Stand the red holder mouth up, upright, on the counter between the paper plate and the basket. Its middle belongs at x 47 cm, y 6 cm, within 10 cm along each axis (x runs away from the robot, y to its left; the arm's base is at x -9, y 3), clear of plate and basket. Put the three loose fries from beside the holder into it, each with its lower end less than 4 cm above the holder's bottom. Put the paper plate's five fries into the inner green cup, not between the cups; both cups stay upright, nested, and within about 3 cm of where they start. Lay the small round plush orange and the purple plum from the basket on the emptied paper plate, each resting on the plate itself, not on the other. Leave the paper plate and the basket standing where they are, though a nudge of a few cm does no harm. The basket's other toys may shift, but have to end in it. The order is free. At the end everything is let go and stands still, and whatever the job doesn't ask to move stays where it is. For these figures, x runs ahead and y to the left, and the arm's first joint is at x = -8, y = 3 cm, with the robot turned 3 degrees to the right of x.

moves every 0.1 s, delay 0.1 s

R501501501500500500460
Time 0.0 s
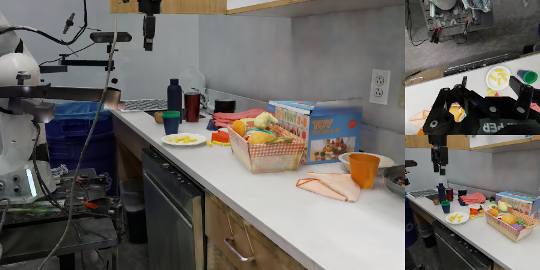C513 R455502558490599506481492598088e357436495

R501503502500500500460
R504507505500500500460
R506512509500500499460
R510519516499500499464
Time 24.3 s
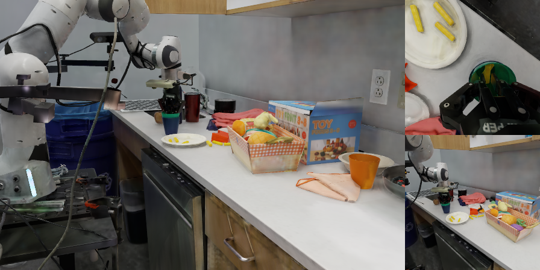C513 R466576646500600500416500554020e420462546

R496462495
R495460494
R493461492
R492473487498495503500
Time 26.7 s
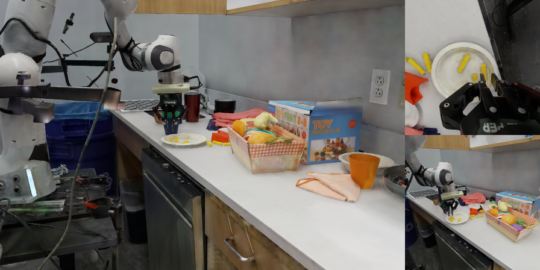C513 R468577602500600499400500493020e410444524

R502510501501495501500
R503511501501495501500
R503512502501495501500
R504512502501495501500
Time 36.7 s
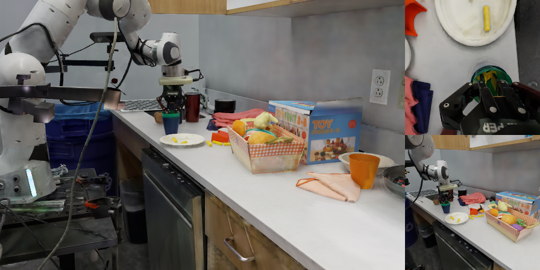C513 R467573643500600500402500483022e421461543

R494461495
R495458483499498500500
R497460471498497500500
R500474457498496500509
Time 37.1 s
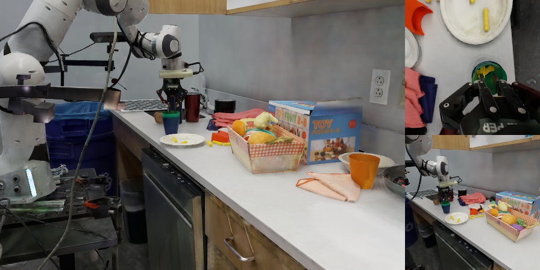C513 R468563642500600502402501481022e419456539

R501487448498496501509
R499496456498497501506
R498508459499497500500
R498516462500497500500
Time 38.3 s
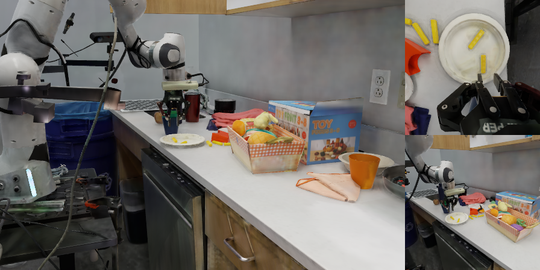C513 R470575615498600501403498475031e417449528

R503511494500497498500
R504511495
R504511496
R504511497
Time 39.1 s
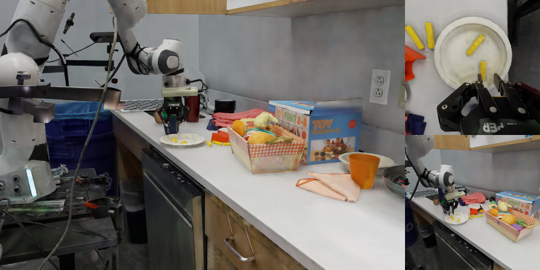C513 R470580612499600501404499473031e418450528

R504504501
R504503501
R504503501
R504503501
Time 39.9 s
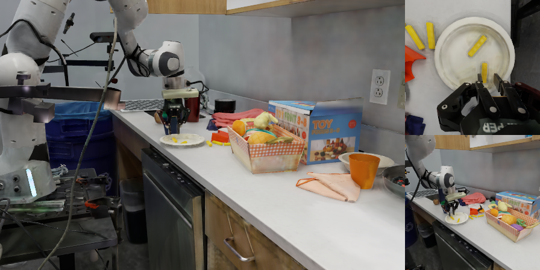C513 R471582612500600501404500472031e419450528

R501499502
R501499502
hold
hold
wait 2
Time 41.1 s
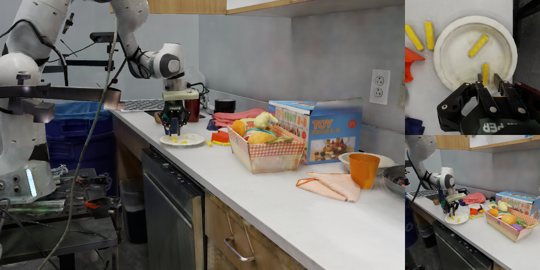C513 R471584612500600500404500472031e420452529

R501513503
R502505503
R502500503
R502499502
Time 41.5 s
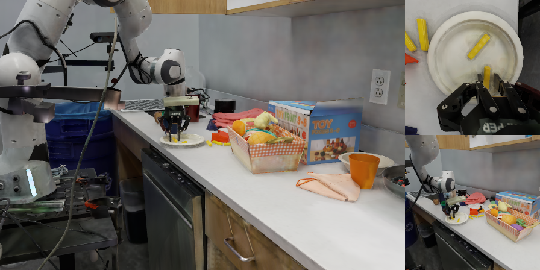C513 R471589612499600500404499473031e422454531

R501499501
hold
hold
R500500499500500500469
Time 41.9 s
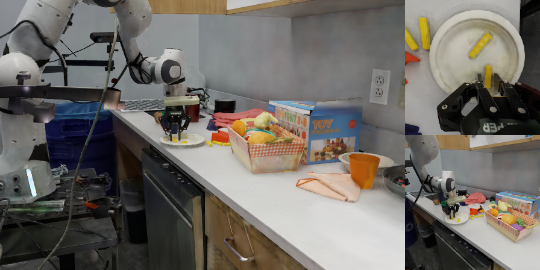C513 R472589613500600501404500473031e422454531

R499500499500500500469
R499500499500500500474
R499500499500500500484
R498494498500500500488
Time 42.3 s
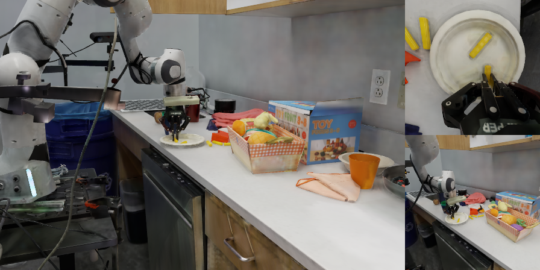C513 R472589612500600501404500473012e422454531

R497489497500500500488
R496473498500501500488
R495457499499502501490
R492441508499506502490
R489431516499509503490
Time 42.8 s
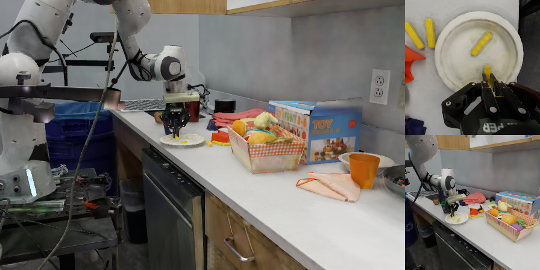C513 R473584614501600501404501474012e420452530

R488434529499511504490
R486441539499513504490
R485460545499513505490
R486477546499512505490
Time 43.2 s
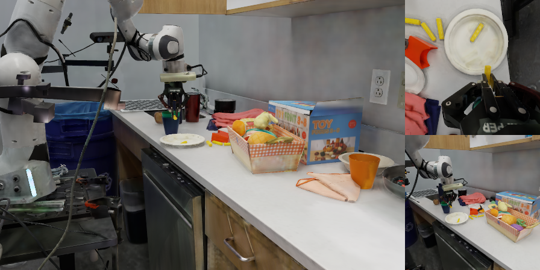C513 R471565622501600501401501485012e414449530

R488490540499510506490
R492499535499509506490
R496503530499508506490
R498503526498508505490
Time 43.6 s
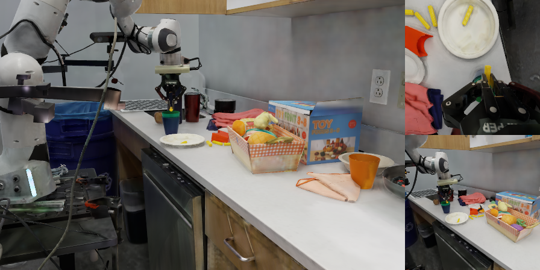C513 R467561634500600502400500495012e415451534

R498501522498507505490
R498500517498505504490
R498499514498504503490
R499498511498504503490
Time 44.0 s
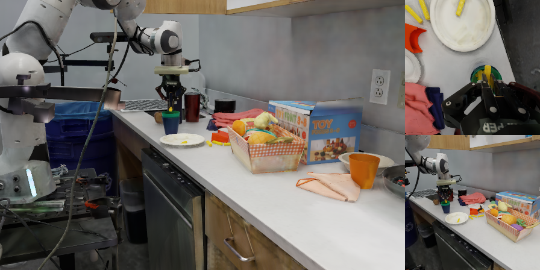C513 R466562640497600502400497501012e417455539

R499498510498504503490
R498498510498504503490
R498498509498504503490
R498498507498503503490
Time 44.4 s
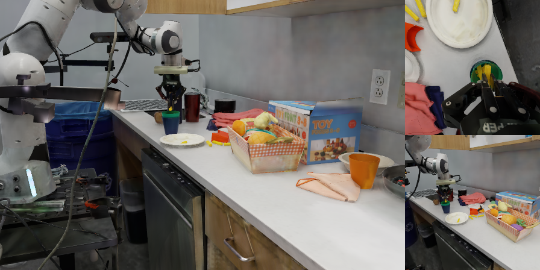C513 R466562643497600502400497506012e418457540

R498498505498502502490
R499498502
R499498501
R499498499
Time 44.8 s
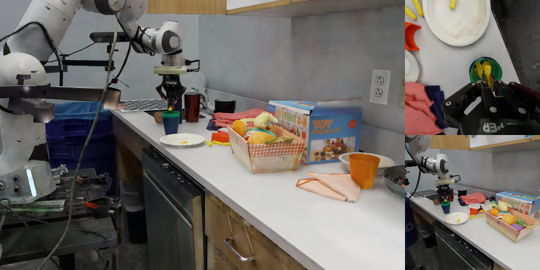C513 R466562645496600502400496508012e418458542

R499498499
R499498500
hold
hold
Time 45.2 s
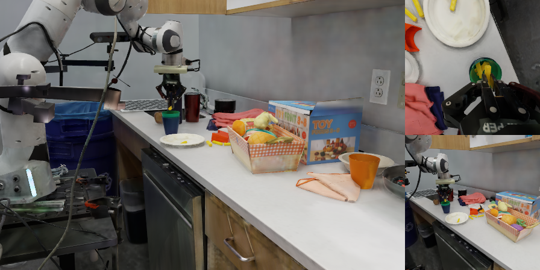C513 R466561645496600500400496508012e418458542

hold
hold
hold
hold
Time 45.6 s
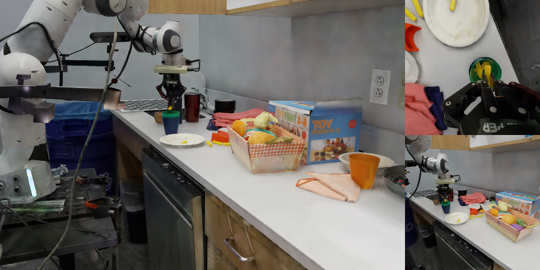C513 R466561645495600500400495508012e419459543

hold
R500505500502500501490
R500511502504500500490
R500523502505500500490
R500533503506500500490
R500534501505500500490
R500530500504500500490
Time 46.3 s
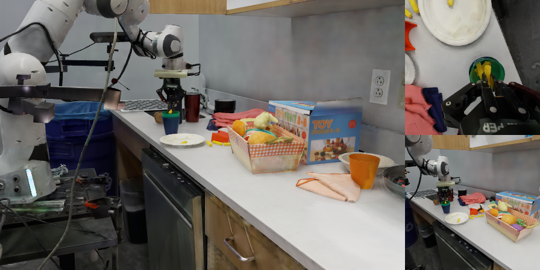C513 R466567646495600502400495508012e420460543

R500519499504500500490
R500509499503499499490
R500502499503499499514
R500499498502499499509
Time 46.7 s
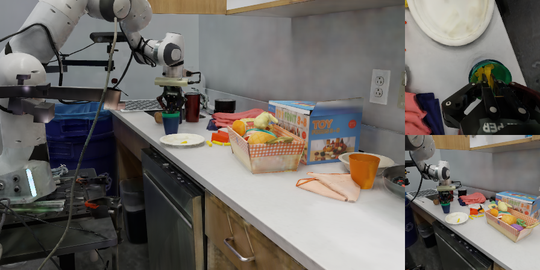C513 R466573646494600504401494509012e422462544

R500499498502499499509
R500500498
R499494496
R498488494
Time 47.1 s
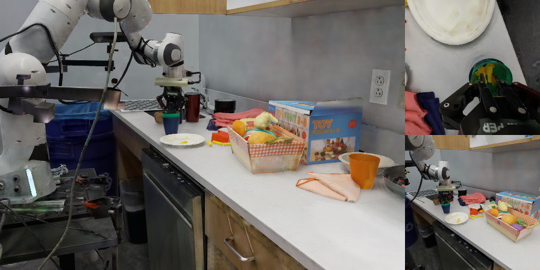C513 R466573647494600505401494509021e421462544

R497474493
R496462494
R496459488500501500500
R497461481499503501500
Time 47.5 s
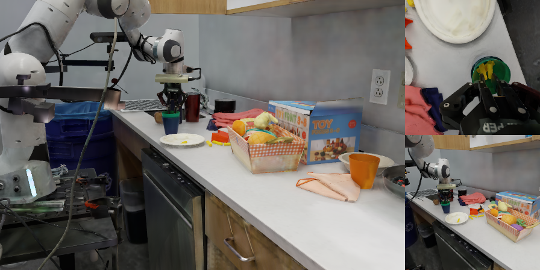C513 R467566647496600507400496509021e420459541

R500473467498506501500
R503484456497508501500
R504494448496509501500
R505499445496510501500
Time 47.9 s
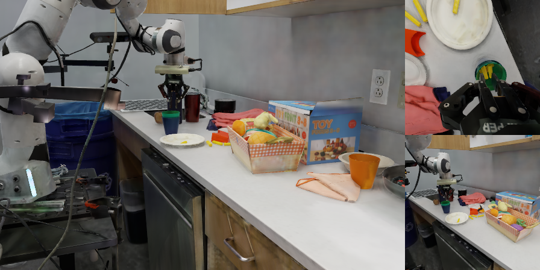C513 R470560640497600506401496514021e417454537

R505500451497509500500
R505507454498509499509
R505513456499509499509
R505518456499509499506
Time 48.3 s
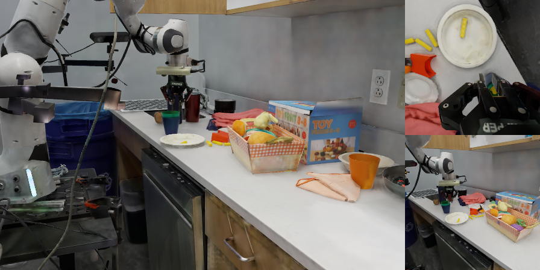C513 R473562626497600503402497521027e415450532

R503515465499508499500
R503518467499508499500
R503520468500508499500
R504524466500508499500
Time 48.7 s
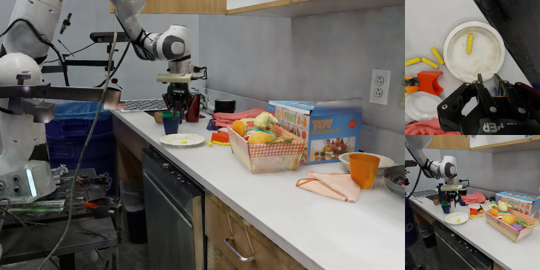C513 R476568615498600502404498528030e415448529

R504520471499507499500
R503518474499507499500
R503515479499506499500
R503513482499506499500
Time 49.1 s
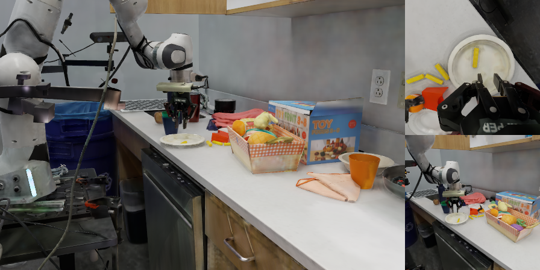C513 R478576606498600502406498534030e416448527

R503512484499505499500
R503510487499505499500
R503508489499504499500
R503506493499503498500
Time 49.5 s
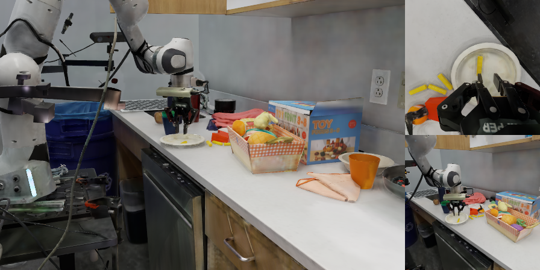C513 R479580601498600501407498537030e416448526

R503505493499503498500
R503504493499503498500
R503504492499504499500
R504504491499504499500
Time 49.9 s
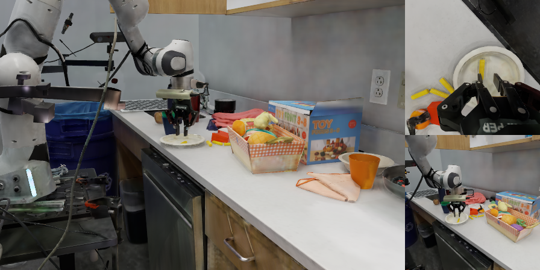C513 R480581600499600501408498539030e416448526

R503503493499503499500
R503502495
R502501498
hold
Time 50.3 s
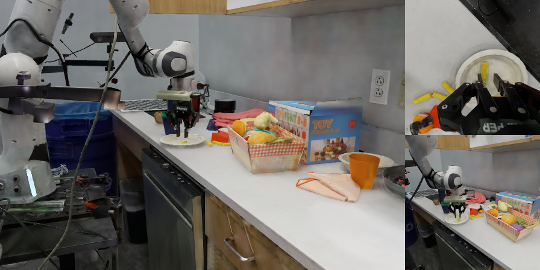C513 R480582598499600501409499541030e416448526

hold
hold
hold
hold
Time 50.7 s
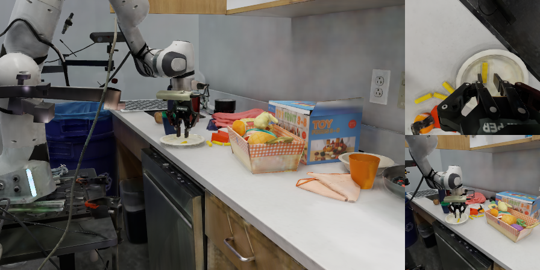C513 R480582598499600500409499541030e416448526

hold
hold
R501505500
R502511500500501500500
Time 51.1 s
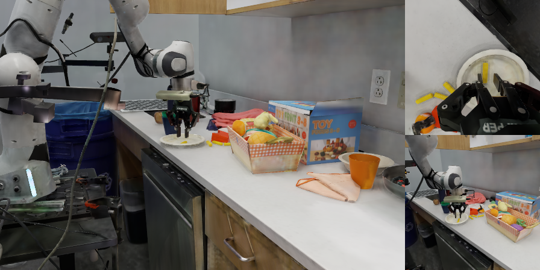C513 R481582598500600500409500542030e417448526

R502518501
R502525501
R502522502
R501516502
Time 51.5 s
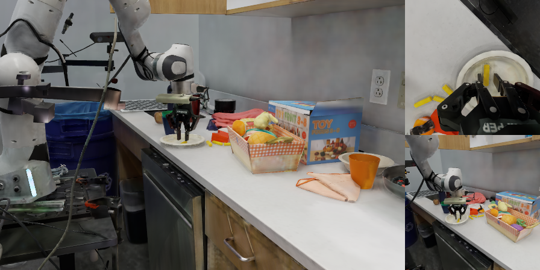C513 R481585597500600500409500542030e418449526

R502509503
R502504503
R502501503
R502501503
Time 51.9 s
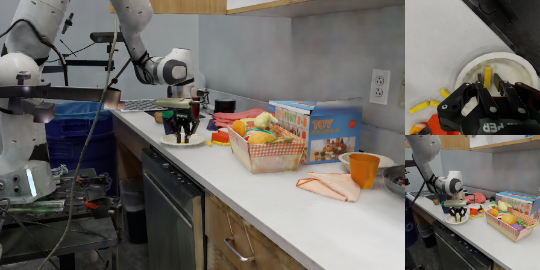C513 R481588597500600500410500543030e420451527

R502501503
R502501503
R502501503500500500470
R502501502500500500470
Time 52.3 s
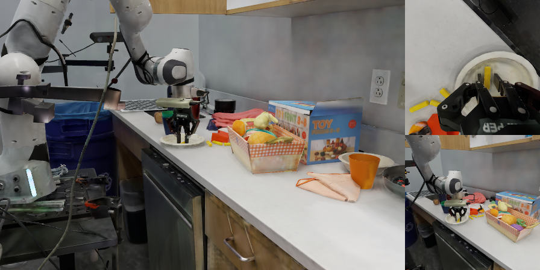C513 R481588598500600500409500542028e420451527

R501501501500500500474
R501501500500500500485
R499495499500500500488
R498490498500500500488
